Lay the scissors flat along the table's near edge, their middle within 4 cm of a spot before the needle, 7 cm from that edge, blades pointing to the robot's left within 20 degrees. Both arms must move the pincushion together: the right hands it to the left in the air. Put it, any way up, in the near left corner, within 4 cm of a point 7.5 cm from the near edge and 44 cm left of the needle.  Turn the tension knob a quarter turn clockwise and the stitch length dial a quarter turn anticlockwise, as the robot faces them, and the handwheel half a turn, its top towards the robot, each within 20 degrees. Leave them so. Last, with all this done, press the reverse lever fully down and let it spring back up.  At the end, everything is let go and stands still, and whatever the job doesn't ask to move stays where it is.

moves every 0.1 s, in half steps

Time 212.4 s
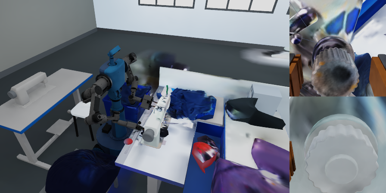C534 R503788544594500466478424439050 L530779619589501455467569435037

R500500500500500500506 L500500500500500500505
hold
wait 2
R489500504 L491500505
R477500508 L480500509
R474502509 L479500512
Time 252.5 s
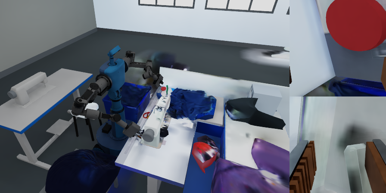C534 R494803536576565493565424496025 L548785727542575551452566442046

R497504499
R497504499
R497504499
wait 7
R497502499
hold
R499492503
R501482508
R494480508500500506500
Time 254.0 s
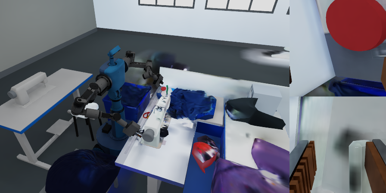C534 R493801537575566493566425495024 L548785727542575551452566442046

R487480507501500508500
R485480505501502510500
R483480506501502515500
R487478505503502514505
R489476504502502512505
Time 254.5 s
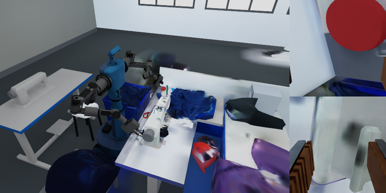C534 R489796538566575493575434493027 L548785727542575551452566442046

R491474505502502512509
R493474505502502512508
R497484503503502508500
R497484503501500508508
R495476504500500511508
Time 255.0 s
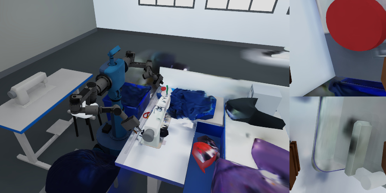C534 R486790539558581493581442491043 L548785727542575551452566442046

R499484503
hold
hold
hold
hold
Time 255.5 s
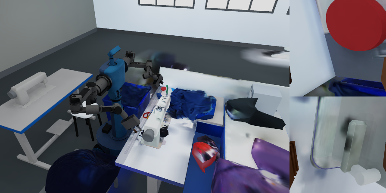C534 R486789539557582493582443491043 L548785727542575551452566442046

hold
hold
hold
hold
hold
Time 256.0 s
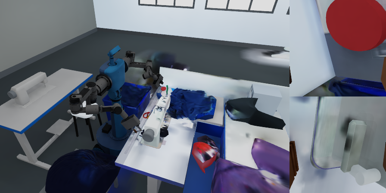C534 R486789539557582493582443491043 L548785727542575551452566442046

hold
hold
hold
hold
hold
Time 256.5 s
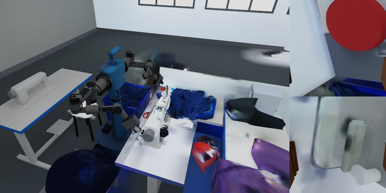C534 R486789539557582493582443491043 L548785727542575551452566442046

done
